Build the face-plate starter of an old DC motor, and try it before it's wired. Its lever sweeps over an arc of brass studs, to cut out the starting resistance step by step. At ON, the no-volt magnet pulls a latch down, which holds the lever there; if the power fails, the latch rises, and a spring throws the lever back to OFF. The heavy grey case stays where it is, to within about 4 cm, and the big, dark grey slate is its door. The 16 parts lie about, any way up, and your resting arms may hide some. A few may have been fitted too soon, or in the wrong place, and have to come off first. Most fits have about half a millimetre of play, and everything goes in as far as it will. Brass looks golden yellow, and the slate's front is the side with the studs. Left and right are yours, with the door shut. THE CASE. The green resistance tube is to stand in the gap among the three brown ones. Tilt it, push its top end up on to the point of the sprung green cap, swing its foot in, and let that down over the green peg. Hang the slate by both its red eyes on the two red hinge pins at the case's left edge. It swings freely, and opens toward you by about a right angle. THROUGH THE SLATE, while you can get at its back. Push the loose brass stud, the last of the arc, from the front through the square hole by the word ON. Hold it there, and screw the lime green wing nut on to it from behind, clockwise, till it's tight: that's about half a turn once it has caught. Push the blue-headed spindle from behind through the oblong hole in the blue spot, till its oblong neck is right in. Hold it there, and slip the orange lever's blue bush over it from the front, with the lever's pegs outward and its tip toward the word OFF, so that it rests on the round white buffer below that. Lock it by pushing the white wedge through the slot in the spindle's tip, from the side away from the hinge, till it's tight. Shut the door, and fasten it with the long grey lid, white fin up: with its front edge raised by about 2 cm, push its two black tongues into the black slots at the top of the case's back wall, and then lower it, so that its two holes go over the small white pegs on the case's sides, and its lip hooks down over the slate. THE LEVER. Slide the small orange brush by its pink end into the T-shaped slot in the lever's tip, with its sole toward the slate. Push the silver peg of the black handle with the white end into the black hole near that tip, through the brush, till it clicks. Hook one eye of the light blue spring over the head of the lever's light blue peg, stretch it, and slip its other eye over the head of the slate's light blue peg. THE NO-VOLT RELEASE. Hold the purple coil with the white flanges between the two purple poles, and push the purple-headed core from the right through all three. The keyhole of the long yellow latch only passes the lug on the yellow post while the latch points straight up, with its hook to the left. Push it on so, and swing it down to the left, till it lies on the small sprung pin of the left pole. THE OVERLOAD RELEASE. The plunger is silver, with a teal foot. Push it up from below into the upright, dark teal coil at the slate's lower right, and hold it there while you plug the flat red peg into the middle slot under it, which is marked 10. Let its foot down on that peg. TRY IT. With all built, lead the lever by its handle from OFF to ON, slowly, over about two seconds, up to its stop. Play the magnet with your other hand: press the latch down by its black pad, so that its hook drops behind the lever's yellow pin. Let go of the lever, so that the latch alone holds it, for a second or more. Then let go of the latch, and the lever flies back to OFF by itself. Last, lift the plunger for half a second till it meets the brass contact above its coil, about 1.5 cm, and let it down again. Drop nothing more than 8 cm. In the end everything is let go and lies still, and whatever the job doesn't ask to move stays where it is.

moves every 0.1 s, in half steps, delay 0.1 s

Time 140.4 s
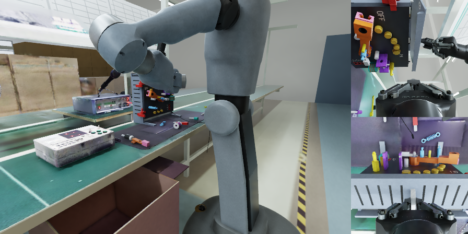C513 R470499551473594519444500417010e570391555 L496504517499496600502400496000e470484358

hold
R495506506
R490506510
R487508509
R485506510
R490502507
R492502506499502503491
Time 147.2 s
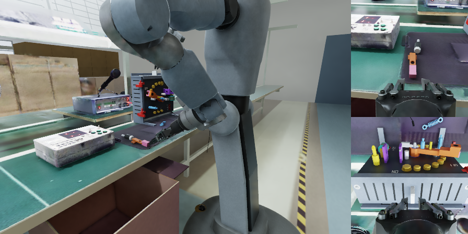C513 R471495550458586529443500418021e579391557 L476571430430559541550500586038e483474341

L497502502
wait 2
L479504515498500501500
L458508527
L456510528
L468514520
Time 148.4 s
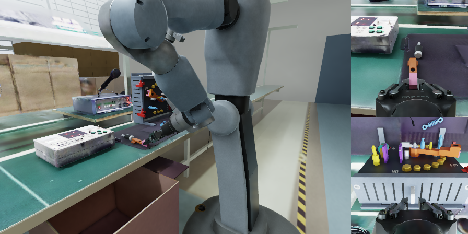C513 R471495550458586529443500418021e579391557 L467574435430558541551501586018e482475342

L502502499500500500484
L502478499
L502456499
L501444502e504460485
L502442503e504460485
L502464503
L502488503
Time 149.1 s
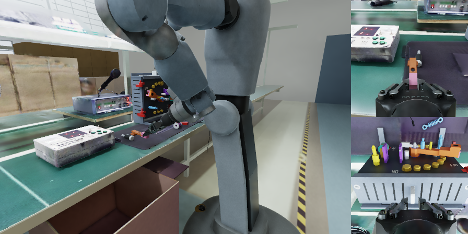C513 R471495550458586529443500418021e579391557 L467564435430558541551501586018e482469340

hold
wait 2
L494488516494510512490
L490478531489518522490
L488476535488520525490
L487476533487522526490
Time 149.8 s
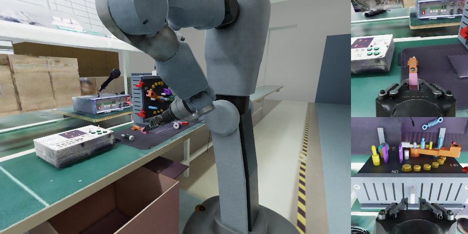C513 R471495550458586529443500418021e579391557 L466560439428553544558511581018e483470340

L487476533487522526490
L487478533487522526490
L487478533487522526490
L488478535487522526490
L489476537487522526490e508508497
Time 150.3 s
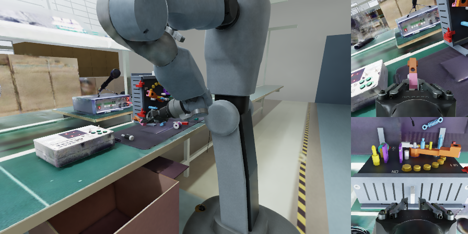C513 R471495550458586529443500418021e579391557 L463554448426541554567537564018e483473341

L488476535487522526490e508504497
L488478532487520526490
L488478532487520526490
L486476536487522526490
L485476535488522528490
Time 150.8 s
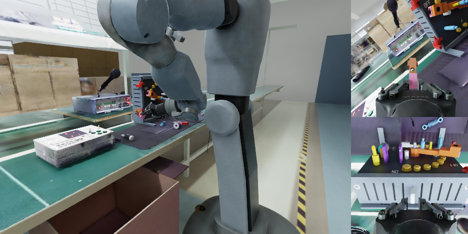C513 R471495550458586529443500418021e579391557 L461547458430531564567560544018e483473341

L484474533488522528490
L484478533487522526490
L483474536487522526490
L485474535486522529490
L485474535488522528490
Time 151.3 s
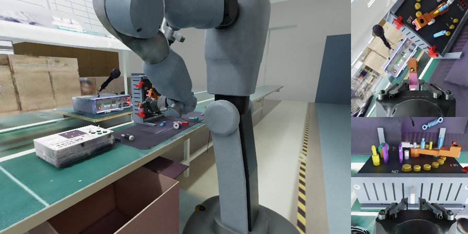C513 R471495550458586529443500418021e579391557 L458541467438523575556580522018e481470341

L484476533487520526490
L482474534486520529490
L485472535488522528490
L482474534487522526490
L482474534487522526490
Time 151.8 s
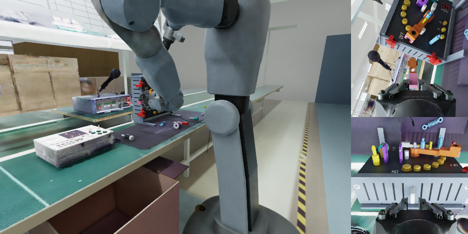C513 R471495550458586529443500418021e579391557 L456535477450519584537593501018e479466342

L482472534488520528490
L484474533488520528490
L484474533488522528490
L482474534486522529490
L482472534486520529490
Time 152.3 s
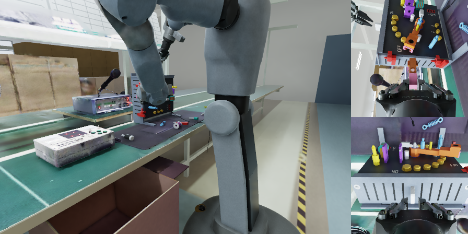C513 R471495550458586529443500418021e579391557 L453529486463519591512598484018e478463342

L483470536488522528490
L482472534487522526490
L481474532488520528490
L489482527492512517490
L495494518497504507490
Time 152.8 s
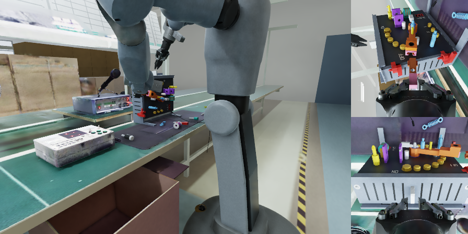C513 R471495550458586529443500418021e579391557 L450523495476523594484595473018e476463343

L504498512498504504490
L502500511
L501498512499502503490e501518502
L501498512499502506490e502518503
L499502506
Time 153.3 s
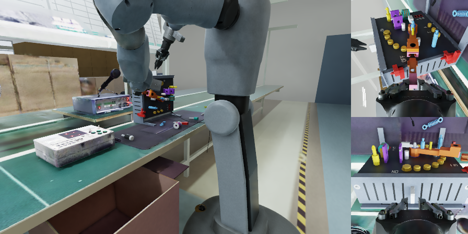C513 R471495550458586529443500418021e579391557 L451522498478524595480594472018e476466344

hold
hold
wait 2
L504500499499502498490
L511498498498502497490
L509498499
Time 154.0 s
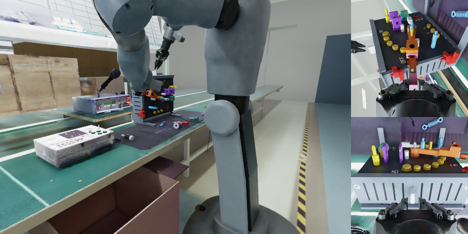C513 R471495550458586529443500418021e579391557 L451523499479525595480594471018e476467345

L508498504
L505502507
L508502509
L506502505
L507504507
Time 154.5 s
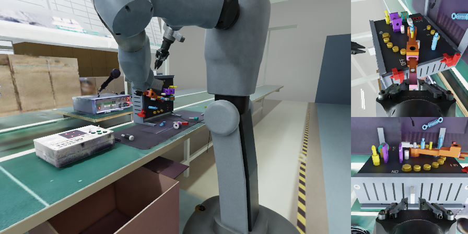C513 R471495550458586529443500418021e579391557 L453523500479525595480594471018e476467345

L508504509
L507504507
L502502503
hold
hold
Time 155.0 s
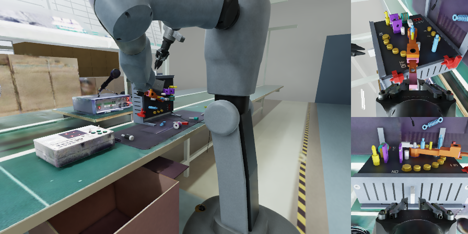C513 R471495550458586529443500418022e579391557 L454524501479525595480594471018e475470346

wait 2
L506504505
L510506510
L513506515
L514508517
L515508519
L515508519
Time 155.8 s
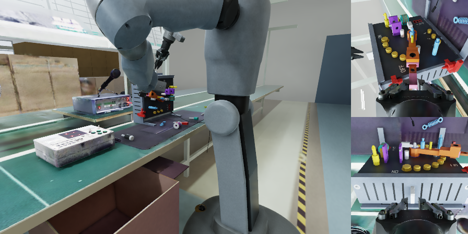C513 R471495550458586529443500418021e579391557 L456525504479525595480594471018e474473348

L511506516
L509506513
L506506513
L505504507
L503502505
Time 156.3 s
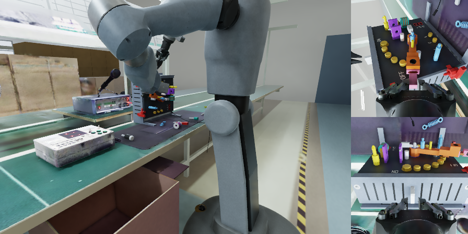C513 R471495550458586529443500418021e579391557 L459527508479525595480594471018e474478351

L505504507
L507504510
L506504508
L503502505
hold
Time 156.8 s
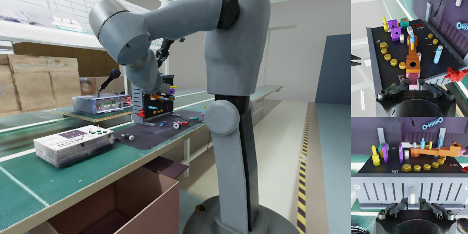C513 R471495550458586529443500418022e579391557 L460528510479525595480594471018e473480352

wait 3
L503502501500500500514
L503502501500500500512
L503500501500500500510
hold
hold
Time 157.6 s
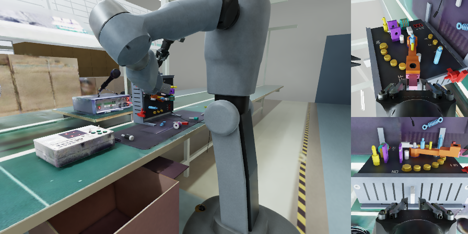C513 R471495550458586529443500418022e579391557 L460528510479525595480594471028e474480352

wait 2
L505492472
L510486444
L507498439492502506500
L502514443484502511500
L494530446477502516500
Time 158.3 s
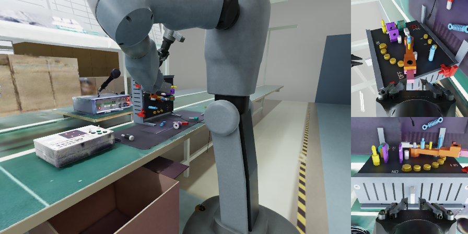C513 R471495550458586529443500418022e579391557 L461527500479528594476592467028e476470346

L493542447471502518500
L488544447470500520505
L486542449471502522505
L488544447470502520505
L488544447469500522500
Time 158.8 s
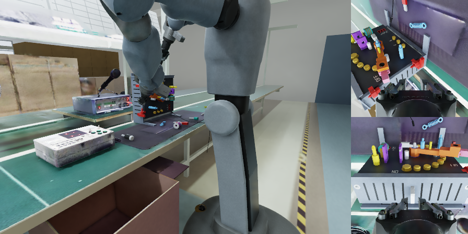C513 R471495550458586529443500418022e579391557 L457538485472547584460574445032e478460342

L489542449470502520500
L489542449470502520500
L487546446469500522500
L491546448469502519500
L491546448469502519505
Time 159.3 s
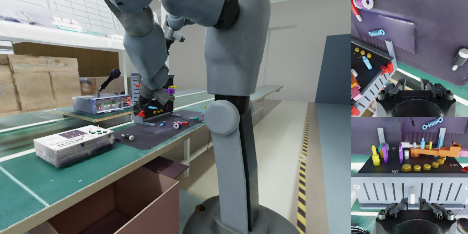C513 R471495550458586529443500418022e579391557 L453550471461562568447545428034e478458341

L488546447470502520505
L494544453474502518505
L494538460477500513500
L495532467481500511500
L496518483490500507500
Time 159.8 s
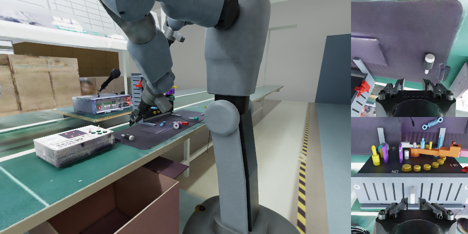C513 R471495550458586529443500418022e579391557 L449560459450569552441517421040e478461342

L499516484492500506500
L495516482490500507500
L499520481491500504500
L498514487492502503500
L499512488492502503500e508514497
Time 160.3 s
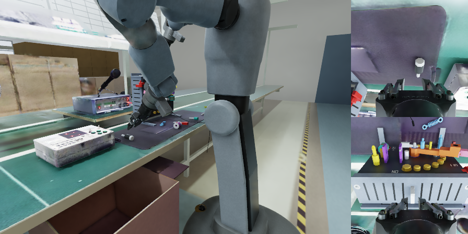C513 R471495550458586529443500418022e579391557 L448563455447570547440507420040e477464342

L498510489493500505500e508516497
L499512488495498503500
L496510491495500503500
L499512491495500503500
L500508493
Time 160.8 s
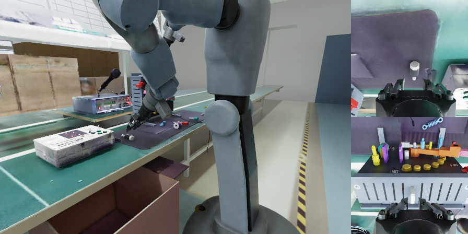C513 R471495550458586529443500418022e579391557 L447565452444570543439501420040e478466342

L502506496
hold
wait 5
L492524506
L485548510
L481548511
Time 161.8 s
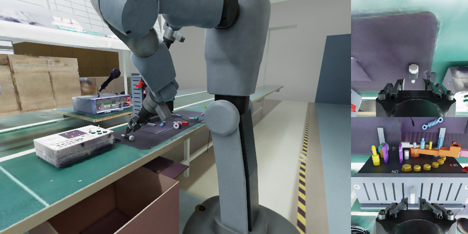C513 R471495550458586529443500418022e579391557 L447569453444571543439500420040e478469343

L478536510
L484516509498500501461
L491502504498500501461
L497496502500500500472
L497496502500500500480
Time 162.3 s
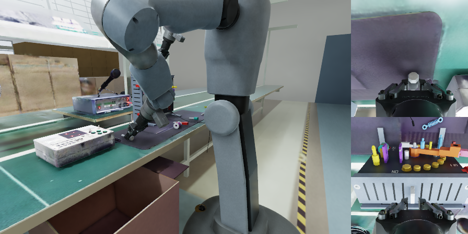C513 R471495550458586529443500418022e579391557 L444575454444571542439499420022e478475345

L497496502501500502480
L498496504501500502480
L499476503
L501454502
L498440504
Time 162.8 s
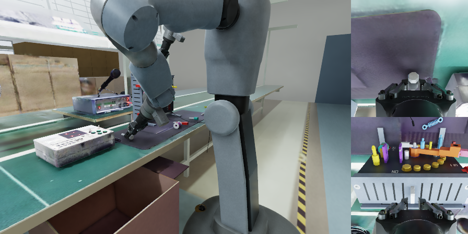C513 R471495550458586529443500418022e579391557 L444573454444571542440499420022e478474345

L501442504
L501464504
L499486506
hold
hold
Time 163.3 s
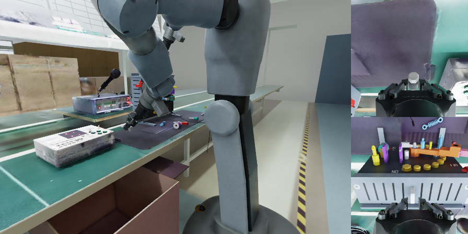C513 R471495550458586529443500418022e579391557 L444564454444571542439499420022e478467343

hold
L523486516512498492490
L548472530523498484490
L547474526520500486490
L546476524520500486490
L553472531526500482490
L545478523519500485490
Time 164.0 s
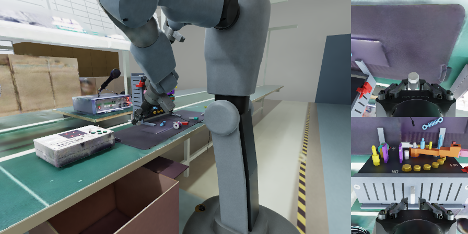C513 R471495550458586529443500418022e579391557 L454558461451569554442521421022e478463342

L546478521517500486490
L555470530525500483490
L548478523520500486490
L543480524519500485490
L551474535525500480490
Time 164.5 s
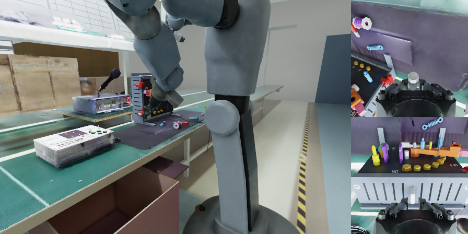C513 R471495550458586529443500418022e579391557 L465551468460563567447543427022e479460340

L537480526520500486490
L533480531519500485490
L535472547525498480490
L525478536518498488490
L517480539518500488490
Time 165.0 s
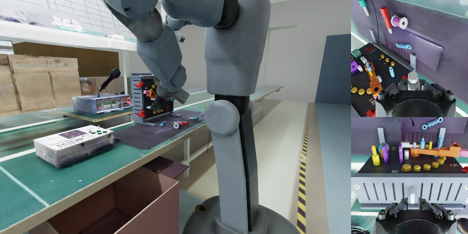C513 R471495550458586529443500418022e579391557 L474545478468553578455564438022e479462341

L520472554525500483490
L511476544519498489490e508540502
L508476543520498486490e512546504
L516474552524498481490
L511480541518498488490
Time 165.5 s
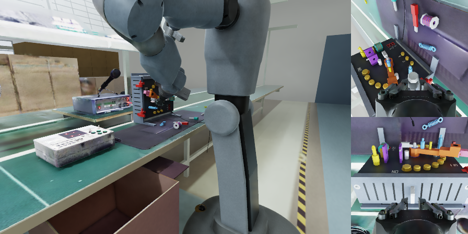C513 R471495550458586529443500418022e579391557 L479538490474541587466581452022e481471342

L511484536516500489490
L509484538516500489490
L507484534515498490490
L505484528514498493490
L501490519509500496490
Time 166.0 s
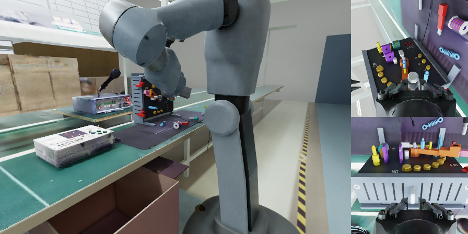C513 R471495550458586529443500418022e579391557 L482533500477530593475590465022e482482345

L496496515505500497490e514522503
L493496515505500497490e514524503
L495498511
L494500509503498498490
L495498511
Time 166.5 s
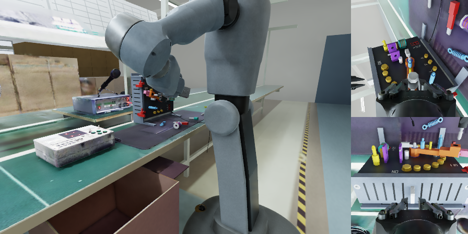C513 R471495550458586529443500418022e579391557 L481531504478526594478593469022e484487346

L495498511503500498490
L495496511
L494496509
L496498505
hold
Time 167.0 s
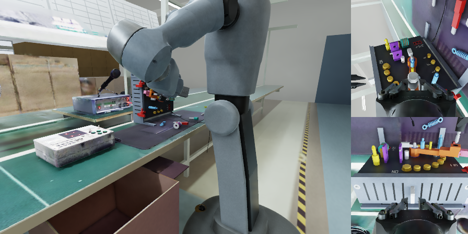C513 R471495550458586529443500418022e579391557 L480531506478525595479593471022e484489347

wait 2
L496500501502498499490
L492502503
L489502505
L490500507
L488498508
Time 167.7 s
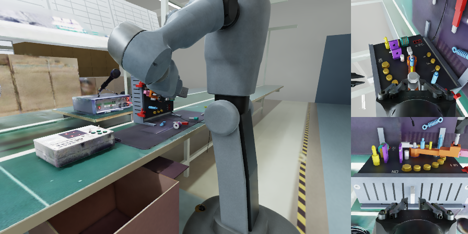C513 R471495550458586529443500418022e579391557 L479531507478524594480594471022e484490348

L490500507
L489500505
L489500505
L491500504
L495500503
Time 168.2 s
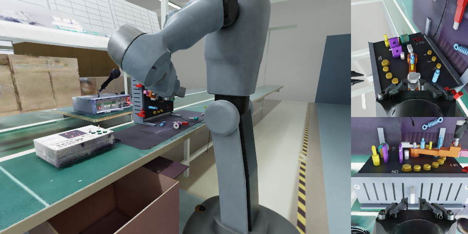C513 R471495550458586529443500418022e579391557 L476531509478524594480594471022e484491349

hold
hold
hold
L495500503
L490500507502502499490
L485500510
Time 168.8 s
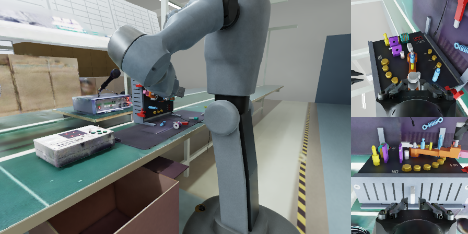C513 R471495550458586529443500418022e579391557 L475531509478524595480594472022e483492350

L487500509
L488500508
L493500505
L495500503
L492500506
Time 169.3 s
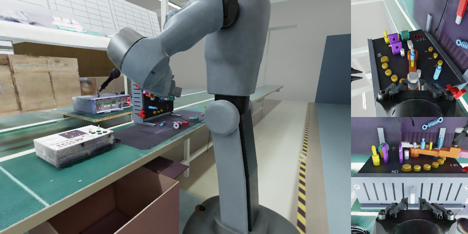C513 R471495550458586529443500418022e579391557 L472531511479523595480594472022e483493351

L490500507
L490500507
L492500506
L497504502
L498504501
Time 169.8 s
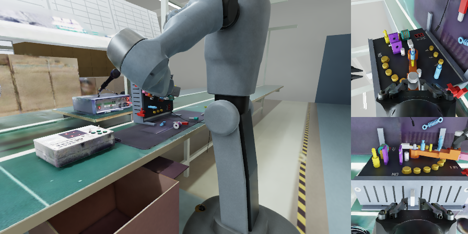C513 R471495550458586529443500418022e579391557 L471530512479523595480594473022e482493351

L498504501
L498506501
L498506501
L498504501
L498504501
L498506501
L498506501
L498504501
L498504501
L498506501
R507516495 L500504500
R513526491 L502504499
R515526490 L502504499
R512520492 L503504498499502498490
R510520493 L503504498
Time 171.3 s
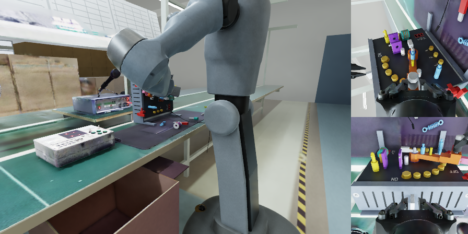C513 R472498549457586529443500418022e578392558 L471530512479523595480594473022e482493351

R512520492
R510516493 L501502497
R508512497
R504512499e500512510 L501500497500502500490
R502512499 L501498497
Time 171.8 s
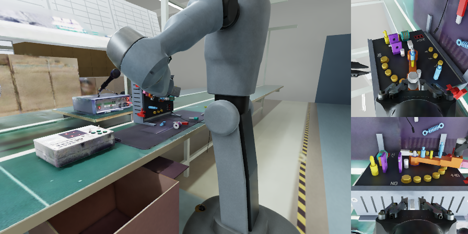C513 R474502548458586529443500418022e578393559 L472531512480524595480594472022e482492351

R501508497
R501508497
R499510498
R501508497
R500504500
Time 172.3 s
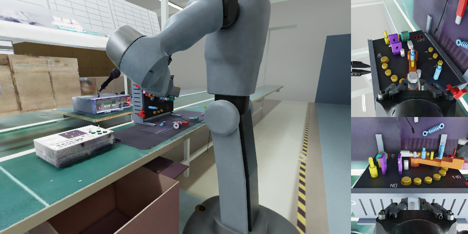C513 R474504548457586529443500418022e577395560 L472531511481524595480594472022e482492351

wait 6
L500500500497502499490
L500498500497504499490
L498496501
L497500499
L497500502
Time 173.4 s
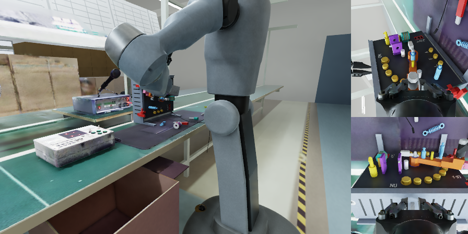C513 R474504548457586529443500418022e577395560 L472530511482525595480594472022e482491351

L497500502
L497500502
L497502502
L497502502
L496500501
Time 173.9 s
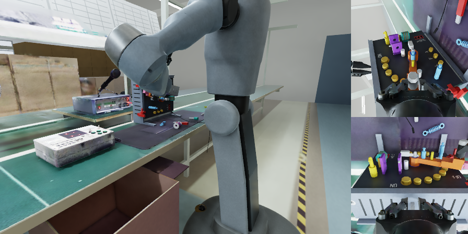C513 R474504548457586529443500418022e577395560 L471530512482525595480594472022e482491351

L495500503
L493500505
L495500503
L494500502
L494500502
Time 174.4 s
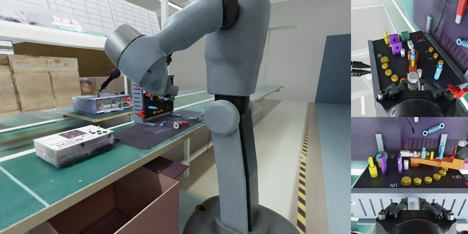C513 R474504548457586529443500418022e577395560 L471530512483525595480594472022e481491351

L496500501
L496500501
L494500502
L494500502
L496500501
L496500501
L494500502
L494500502
L496500501
L496500501
L496500501
L498500501
L498500501498500501514
L498500501498500501514
L498498501500500500512
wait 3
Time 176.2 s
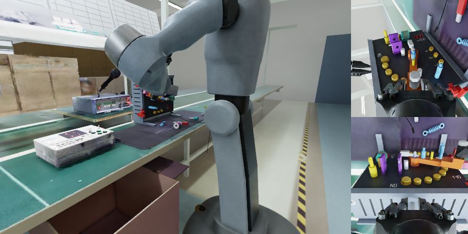C513 R474504548457586529443500418022e577394560 L471530512482525595480594472034e481490351

hold
R505482497 L504494471
R510462493 L508486441
R507444493 L512496443498496489500
R504440492 L516504460495492479500
R501460497e522500504 L515512473492490471500
R497482499e512506506 L512518479492488467500
